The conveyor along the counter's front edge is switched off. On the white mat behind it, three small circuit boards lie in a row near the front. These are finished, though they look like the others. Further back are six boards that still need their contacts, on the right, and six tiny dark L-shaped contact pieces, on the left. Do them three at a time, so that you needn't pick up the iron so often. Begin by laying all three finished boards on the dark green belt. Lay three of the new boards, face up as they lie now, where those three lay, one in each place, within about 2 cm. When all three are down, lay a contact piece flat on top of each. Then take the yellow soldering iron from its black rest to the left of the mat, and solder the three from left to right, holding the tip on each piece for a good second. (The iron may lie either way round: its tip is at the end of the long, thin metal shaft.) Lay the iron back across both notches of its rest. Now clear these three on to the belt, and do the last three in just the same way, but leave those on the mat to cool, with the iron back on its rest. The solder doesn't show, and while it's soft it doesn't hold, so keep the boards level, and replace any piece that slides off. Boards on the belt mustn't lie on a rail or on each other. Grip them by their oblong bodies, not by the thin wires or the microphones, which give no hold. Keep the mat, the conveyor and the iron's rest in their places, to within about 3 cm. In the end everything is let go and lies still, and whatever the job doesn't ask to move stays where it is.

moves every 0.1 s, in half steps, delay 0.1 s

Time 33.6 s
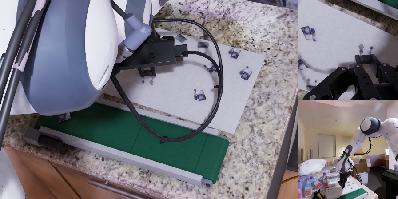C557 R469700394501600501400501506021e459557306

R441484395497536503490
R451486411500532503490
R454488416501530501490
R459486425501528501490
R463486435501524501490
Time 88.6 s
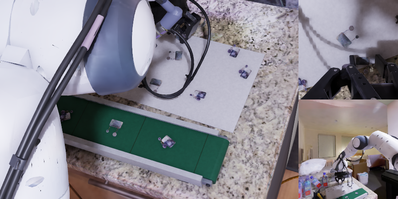C557 R487709425500600499432501573039e464582326

R503512506
R501506504
hold
hold
R501498496
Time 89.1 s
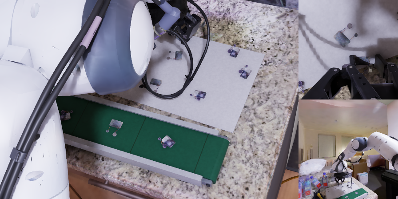C557 R488711426501600499433502574039e464584328

R500498494
R499498496
R499498496
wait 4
R499498499501500501461
R499498499501500501461
R500498497501500501465
R500498497500500500475
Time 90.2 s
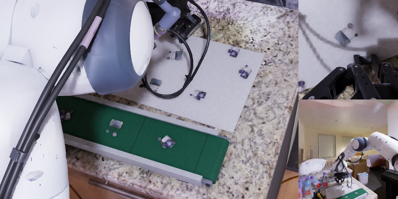C557 R488711426501600499433502574023e464584328

R500498497500500500479
R500498497500500500479
R496482496500494500479
R493464493500488500490
R470458484500472500490
R449458474500460500490
R431470464500450500490
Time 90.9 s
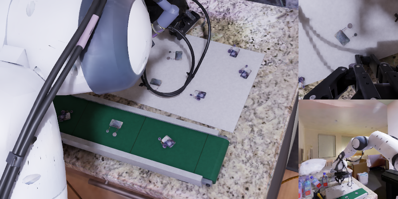C557 R485708426500600499427501568021e463581326

R422482459500446500490
R422490459501444499490
R425496462503444497490
R427496463504444496490
R427496466504444496490
